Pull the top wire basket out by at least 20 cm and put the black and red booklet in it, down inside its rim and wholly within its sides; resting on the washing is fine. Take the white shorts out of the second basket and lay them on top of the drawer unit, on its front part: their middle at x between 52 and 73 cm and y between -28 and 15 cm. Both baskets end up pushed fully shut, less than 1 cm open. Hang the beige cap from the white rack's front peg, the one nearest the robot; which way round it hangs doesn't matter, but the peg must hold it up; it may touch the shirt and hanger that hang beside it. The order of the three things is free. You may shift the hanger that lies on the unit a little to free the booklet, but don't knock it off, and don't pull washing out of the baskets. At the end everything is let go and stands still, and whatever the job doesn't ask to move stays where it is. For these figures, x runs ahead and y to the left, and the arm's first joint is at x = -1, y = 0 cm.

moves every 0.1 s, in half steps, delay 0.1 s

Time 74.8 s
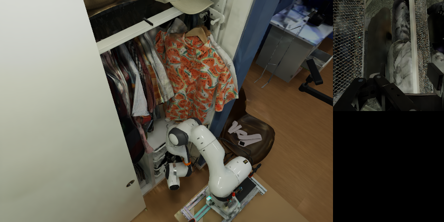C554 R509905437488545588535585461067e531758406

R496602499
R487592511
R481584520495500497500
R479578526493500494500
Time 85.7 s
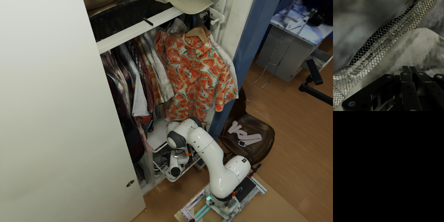C554 R523925427503586551600500495005e530755405

R516330492
R516322494
R519360496505502497495
R521360497505502495495
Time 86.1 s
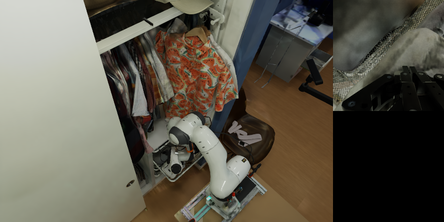C554 R522906425501586551600502495005e533738401

R523358497505500495495
R525388500506500493495
R524416504505500495495
R523446506503500495495
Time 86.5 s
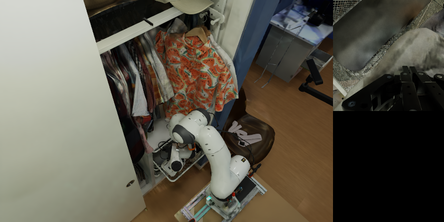C554 R522891424501586551600502495005e536724396

R525468506503502495495
R523478508504502493495
R521480507503502495495
R515480508
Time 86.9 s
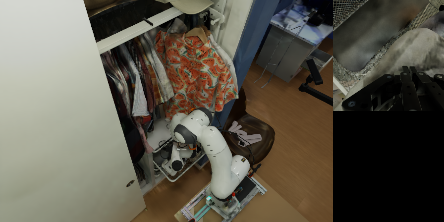C554 R523888424502586552600501494005e538720394

R509480506
R503484505
R501490502
hold
